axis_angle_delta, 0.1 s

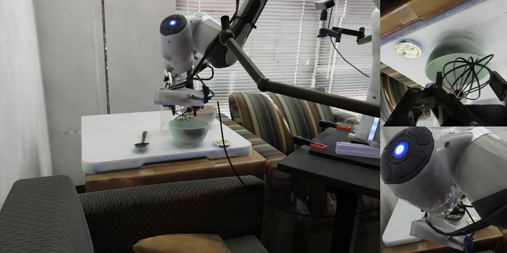R 530 258 139, 31 -51 -80, 86 51 1, 67. Camera -153 1066 405, 61 -74 -28, -77 -63 1

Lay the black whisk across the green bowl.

position: 0.1 0.2 -2.5; rotation: -0.35 0.26 0.90 0.4; gripper: 2.7
